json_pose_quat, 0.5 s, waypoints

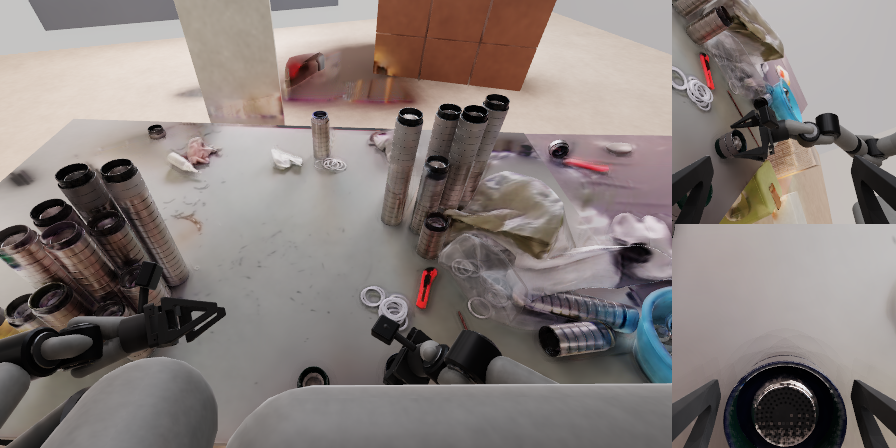R 335 -67 56, 24 34 -91, 82 -57 0, 81. L 347 267 266, 33 -94 -3, -41 -17 89, 88. Base. Camera 64 62 771, 69 0 -72, 0 -100 0
{"right": {"position": [0.335, -0.067, 0.056], "rotation": [0.097, -0.866, -0.453, -0.187], "gripper": 0.081}, "left": {"position": [0.347, 0.267, 0.266], "rotation": [0.641, 0.716, -0.045, 0.273], "gripper": 0.088}, "base": [0.000, 0.000, 0.000]}

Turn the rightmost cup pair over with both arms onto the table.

{"right": {"position": [0.327, -0.074, 0.027], "rotation": [0.155, -0.835, -0.437, -0.298], "gripper": 0.050}, "left": {"position": [0.347, 0.268, 0.265], "rotation": [0.639, 0.718, -0.045, 0.271]}, "base": [0.000, 0.000, -0.001]}
